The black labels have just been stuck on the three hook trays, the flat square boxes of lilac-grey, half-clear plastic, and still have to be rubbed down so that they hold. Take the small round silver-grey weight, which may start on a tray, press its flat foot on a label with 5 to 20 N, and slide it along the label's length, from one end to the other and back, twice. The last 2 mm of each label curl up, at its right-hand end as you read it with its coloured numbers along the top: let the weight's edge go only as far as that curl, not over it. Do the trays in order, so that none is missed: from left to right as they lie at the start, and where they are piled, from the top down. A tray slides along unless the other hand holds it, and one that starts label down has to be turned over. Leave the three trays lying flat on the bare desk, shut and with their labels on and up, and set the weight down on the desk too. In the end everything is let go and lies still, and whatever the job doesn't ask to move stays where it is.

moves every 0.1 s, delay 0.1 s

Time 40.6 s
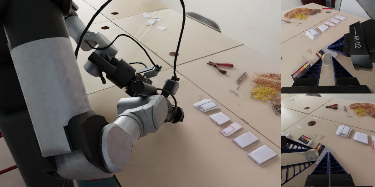C537 R533653425540557572587501451005e480583320 L523650428579557479474501403034e424579483

R496510492 L498505502
R497509493 L494509504
R497509493 L498507506
R497509493 L502505507
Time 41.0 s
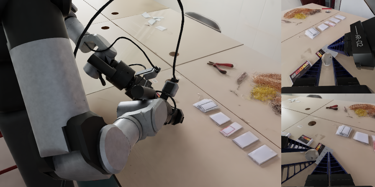C537 R533653425540556573587500451005e479583320 L522651428580556478473500404034e424580483

R497509493 L504505509
R497509493 L505505509
R497509493 L505505509
R497509493 L504505509
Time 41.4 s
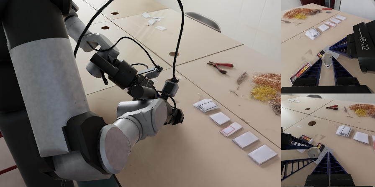C537 R533653425540556573587500451005e479583320 L525651429580556478473500404034e425579483

R497509493 L504505510
R497509493 L505505510
R497509493 L502505508
R497509493 L499505506
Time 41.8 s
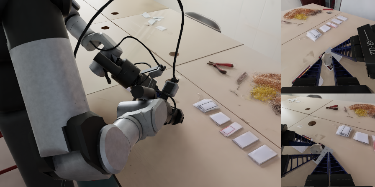C537 R533653425540556573587500451005e479583320 L527651430580556478473500404034e426578483

R497509493 L498505505
R497509493 L498505505
R497509493 L498505505
R497509493 L498505505
R497509493 L498505505
R497509493 L498505505
R497509493 L501505507
R497509493 L504505509
R497509493 L501507507
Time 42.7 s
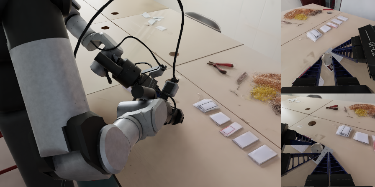C537 R533653425540556573587500451005e479583320 L528651431580556478473500404034e427578483

R497509493 L496508504
R497509493 L490508501
R497509493 L486508498
R497509493 L483508496
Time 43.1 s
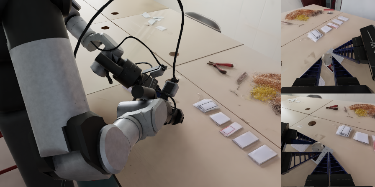C537 R533653425540556573587500451005e479583320 L527651431581555479474501403034e426579482

R497509493 L482508495
R497509493 L482508495
R497509493 L483508494
R497509493 L489507498
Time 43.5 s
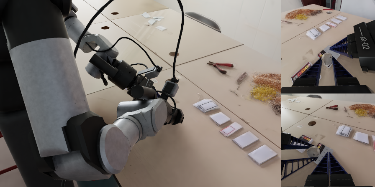C537 R533653425540556573587500451005e479583320 L523651429581555479474501403034e424580482

R497509493 L494506502
R497509493 L498506505
R497509493 L502505506
R497509493 L504505508
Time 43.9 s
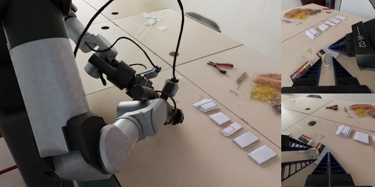C537 R533653425540556573587500451005e479583320 L524651428580556478474500404034e424580483

R497509493 L505506509
R497509493 L506506509
R497509493 L506506510
R497509493 L505506511
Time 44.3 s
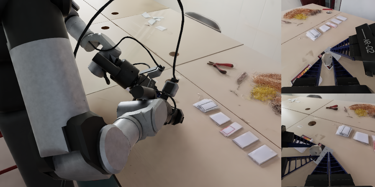C537 R533653425540556573587500451005e479583320 L527651430580556478473500404034e426579483

R497509493 L505506511
R497509493 L501507507
R497509493 L496508504
R497509493 L490508501
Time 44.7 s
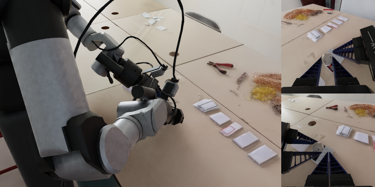C537 R533653425540556573587500451005e479583320 L529651431580556478473500404034e427578483

R497509493 L486507499
R497509493 L483508497
R497509493 L483508495
R497509493 L483508494
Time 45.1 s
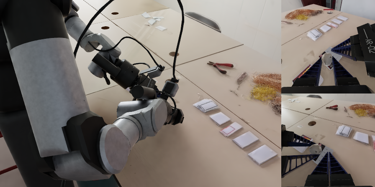C537 R533653425540556573587500451005e479583320 L525651430581555479474501403034e425580482

R497509493 L483508494
R498504497 L491502496
R499499501 L499496497
R499491500 L501489499
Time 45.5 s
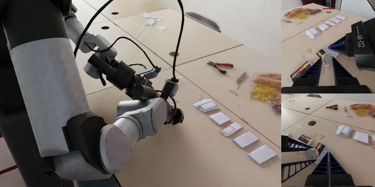C537 R533653425540557571587500451005e480583319 L523651428579557479475500403034e424580483

R499484500 L502482500
R503482494499499500500 L501488499
R505484487497499501500 L500495498
R511474478494500502500 L506498504500496500490
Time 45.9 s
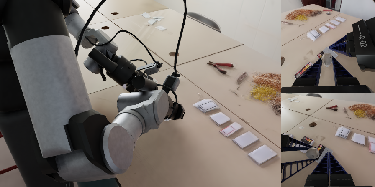C537 R533647422539560570587500451005e484578316 L523646428579557479475500403034e426578484

R514462472493500504500 L513497508500493500490
R513468479495499502500 L528499517500486500490
R508480488497499500500 L539502526500479500490
R502492494498500501540 L538508525500480500490
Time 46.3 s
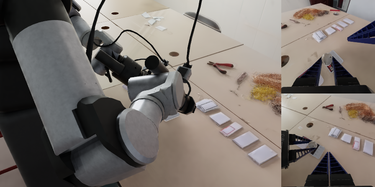C537 R537635413536567565587500451005e492569309 L533646435582557496495500400034e429580478

R502496498500500500540 L531515521500484500490
R500499500500499500540 L517516514501491500490
R500501498499500500525 L506514507501496500490
R501501498499500500512 L501509503
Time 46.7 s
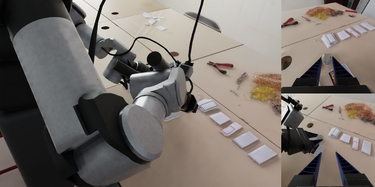C537 R538634413536567565587500451059e493567309 L541652440582557508510500400034e435582468

L500504501
L501500500500500500528
L501500500500500500528
L501499499500500500520
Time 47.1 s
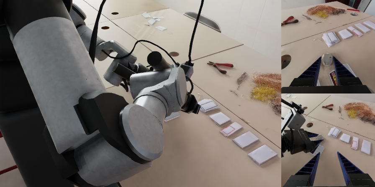C537 R538634413536567565587500451062e493567309 L541653441582557509510500401058e435583467

L500500500
hold
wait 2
L500492500
L500484500
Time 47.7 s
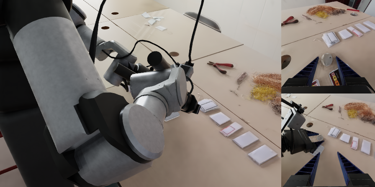C537 R538634413536567565587500451062e493567309 L541652440581558509510500401061e435582468

L498473500
L494468499
L488465497
L483465497
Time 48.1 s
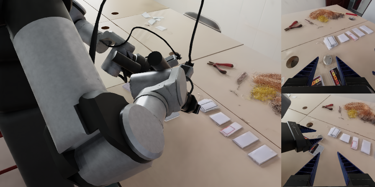C537 R538634413536567565587500451062e493567309 L538640441581557509511501401061e433580474

L486474497e495493516
L491484497
L496493499
L498499500
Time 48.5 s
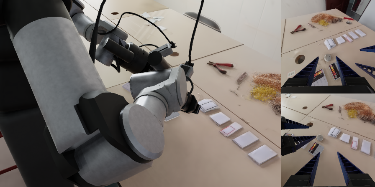C537 R538634413536567565587500451062e493567309 L534632440582557509510500401061e432578479

hold
hold
hold
hold
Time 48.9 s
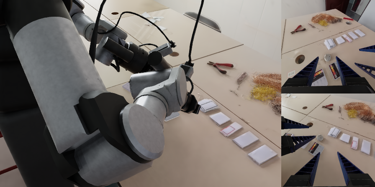C537 R538634413536567565587500451062e493567309 L534632440582557509510500401061e432578479

hold
hold
hold
hold
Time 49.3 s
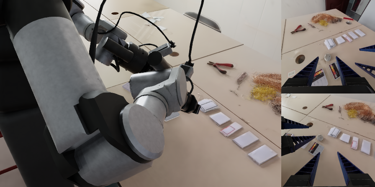C537 R538634413536567565587500451062e493567309 L534632440582557509510500401061e432578479

hold
hold
hold
hold
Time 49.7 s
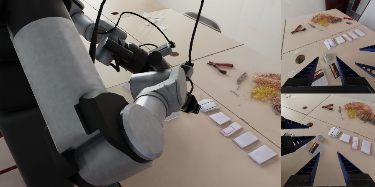C537 R538634413536567565587500451062e493567309 L534633440582557509510500401061e432578479

done
